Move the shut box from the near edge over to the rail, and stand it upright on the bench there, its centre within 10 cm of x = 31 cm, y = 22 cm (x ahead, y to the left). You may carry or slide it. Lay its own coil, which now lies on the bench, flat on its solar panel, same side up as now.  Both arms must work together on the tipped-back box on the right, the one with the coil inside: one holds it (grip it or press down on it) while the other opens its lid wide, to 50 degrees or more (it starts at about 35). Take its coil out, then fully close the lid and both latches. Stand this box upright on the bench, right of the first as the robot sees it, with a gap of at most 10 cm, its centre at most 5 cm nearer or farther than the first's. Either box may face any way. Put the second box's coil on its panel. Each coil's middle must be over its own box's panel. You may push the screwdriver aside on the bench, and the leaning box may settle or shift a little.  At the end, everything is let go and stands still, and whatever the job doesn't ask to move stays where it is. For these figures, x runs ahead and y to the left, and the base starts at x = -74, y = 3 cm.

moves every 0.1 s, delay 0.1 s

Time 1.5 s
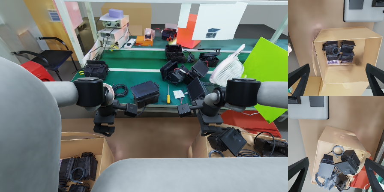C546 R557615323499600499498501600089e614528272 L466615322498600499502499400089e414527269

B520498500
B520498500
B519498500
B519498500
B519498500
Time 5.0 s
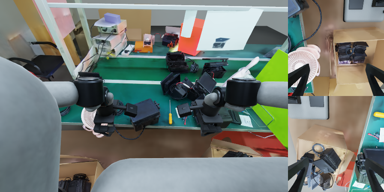C545 R557616320499600499499501600089e614529269 L467616321498600499501499400089e414528268

B519498500
B520498500
B520498500
B520498500
B520498500
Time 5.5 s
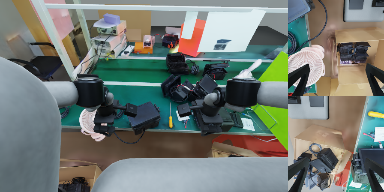C546 R557615321499600499497501600089e615527271 L467615320498600499502499400089e414526266

B519498500
B519498500
B519497500
B519497500
B519497500
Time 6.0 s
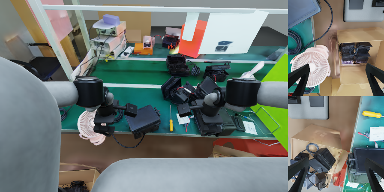C546 R557615320499600499497501600089e615528270 L467616319498600499502499400089e415527265

B520498500
B520498500
B520498500
B520498500
B519498499
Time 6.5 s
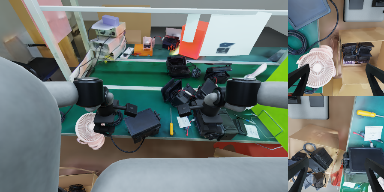C546 R559617324499600499498501600089e616529273 L468617323498600499502499400089e416528269

B519498500
B519498500
B519498500
B519497500
B520497500
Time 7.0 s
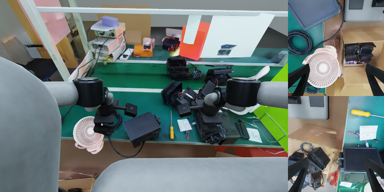C547 R558616319499600499498501600089e615528269 L468616319498600499502499400089e415527266

B520497500
B520498500
B520498500
B519498500
B519498500
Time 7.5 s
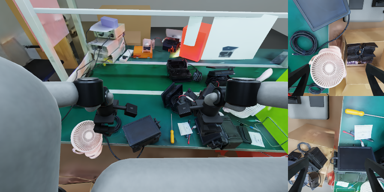C546 R559612322499600499497501600089e616525271 L468612321498600499502499400089e416524267

B519498500
B519498500
B520498500
B520498500
B520498500
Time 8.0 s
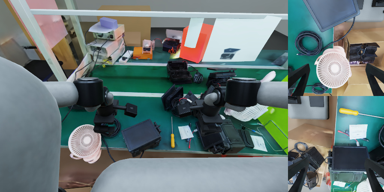C546 R564614321499600499498501600089e621527270 L473614320498600499501499400089e421526267

B520497500
B519497500
B519497500
B519498500
B519498500
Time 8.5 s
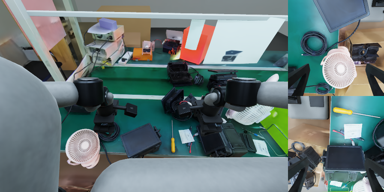C546 R557615321499600499498501600089e614527271 L467615321498600499501499400089e414526268

B520498500
B520498500
B520498500
B520498500
B519498500
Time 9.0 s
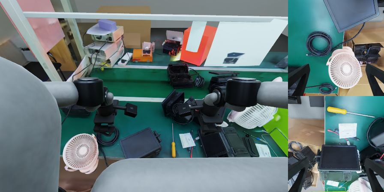C547 R558617320499600499496501600089e616530270 L467617318498600499503499400089e416529264

B519498500
B519497500
B519497500
B519497500
B520498500
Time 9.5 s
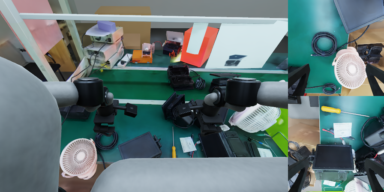C546 R559614321499600499498501600089e616527270 L468614321498600499501499400089e415526268

B520498500
B520498500
B520498500
B519498500
B519498500
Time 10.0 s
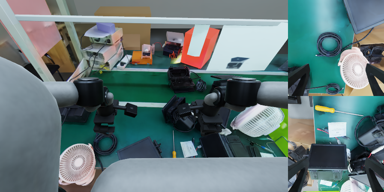C546 R557614321499600499498501600089e615527270 L467614320498600499501499400089e414526267

B519498500
B519498500
B519498500
B520498500
B520497500
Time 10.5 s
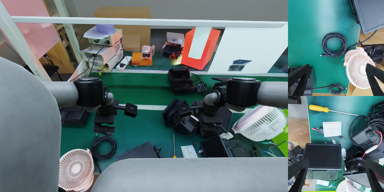C547 R559616320499600499497501600089e617528270 L469616319498600499502499400089e416527266

B520497500
B520497500
B514498500
B509499500
hold
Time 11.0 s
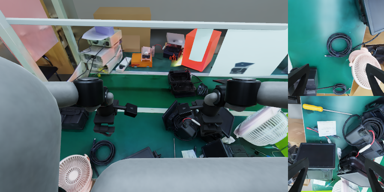C546 R556615320499600499497501600089e614527270 L466615319498600499503499400089e414526265

hold
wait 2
R496502498500499502500 L497503500
R491503496499497505500 L493506500
R480508490498493510500 L486514500
R473511486497491514500 L476521501
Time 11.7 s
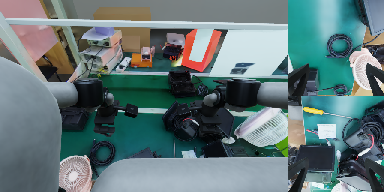C546 R553616319494600498493501600089e614528270 L466616318499600498501498400089e414526264

R465515481496489518500e499500499 L468527501e498496491
R462516480496488520500e498502502 L465530501501499499500e499496492
R463516482496488520500 L464530500
R459514484497487521500 L465529501
R463516480495489519500 L469528498
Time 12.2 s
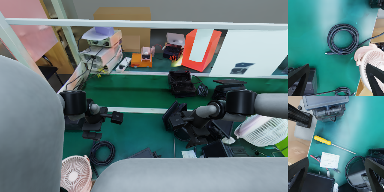C546 R536623309464592487471503596089e615531270 L451630319500600499502499400089e413526261

R467515483496490517500 L472525500
R477510490498493512500 L480516502
R485506494499496508500e496509507 L487510501
R493502499500498503500e497501505 L494504501
R497500501 L497501503
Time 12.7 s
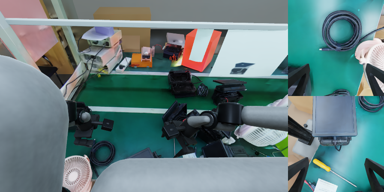C546 R524628303447582476459500591089e614540272 L441639318500600498502498400089e412529261

R498499501 L497500503
L498500502
L499500502
L499500502
L499500501
hold
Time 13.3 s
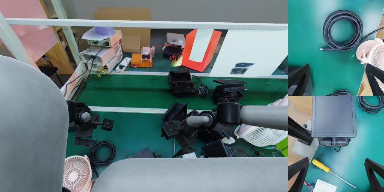C546 R523628303447581476459500591089e613540273 L441639318500600499502499400089e412529261

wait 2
R498503499501500499500 L500504502500500499469
R497506498501500498500 L501509503500501499469
R494513495502499495500 L505521506500500500483
R492519495504499492500 L511531508
R488522492505498491500 L515540511
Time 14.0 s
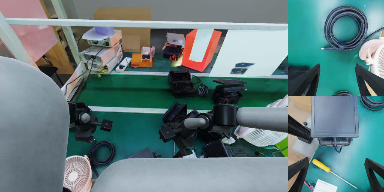C546 R522632302452584477458501591089e612542275 L440644320500600500502500400057e412533263

R486523493506498491500 L514544511500501498500
R486522493504498494500 L514543510
R488520495502499497500 L515539507
R492518497 L513534504
R493517496 L511529502
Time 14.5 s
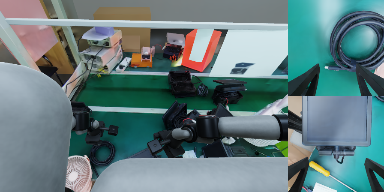C546 R517642299462590481456500590089e606551280 L442664325500600500502500400058e416549270

R494515497 L508524500
R495513498 L506520500
R496509498 L506514501
R498507499 L507509501
R500504500 L506504501
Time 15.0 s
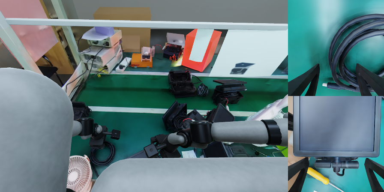C546 R514648297462590481456500590089e604556282 L443674325500600500502500400058e419557272

R500502501 L505501502
R500501501 L504500501
L504500501
L505500501
L505500501
L504500501
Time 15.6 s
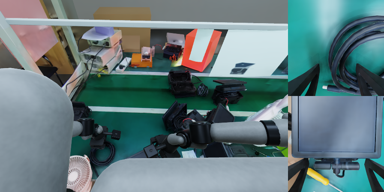C546 R514648297462591481456500590089e604556282 L444674326501600500502500400058e419558272

L502500500
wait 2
R501503500 L500502500
R502505499 L501503500
R502504499500500500460 L501503500500500500460
R501502499500500500460 L500501500500500500460
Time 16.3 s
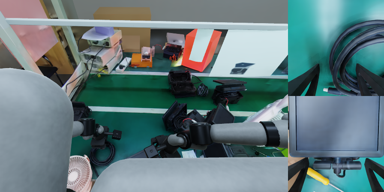C546 R515650297462591482456500590082e604557281 L445675326501600500502500400051e419559273

R500501500500500500460 L499500501500500500460
R500500498499499501460 L499500501500500500477
R500500498499499501460 L499500501500500500478
R501501499499500500460 L499500501500500500478
L499500501500500501478
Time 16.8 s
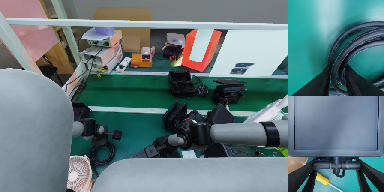C546 R515650298462591482456499590059e604557281 L445675326501600500501500400023e420559273

R500497500 L498493502
R500493501 L499487504
R498482502 L498470507
R496472503 L497456510
R490464509 L493443512
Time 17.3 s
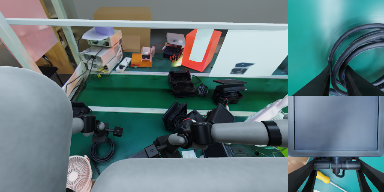C546 R516648297463591482457501590059e604556282 L447668329502600501501501400022e418555273

R486463514 L492438513
R477472528501503502490 L492437512
R468482536501506503490 L490438511
R460490543501507503490 L483446503
R458494542499507503490 L476452497
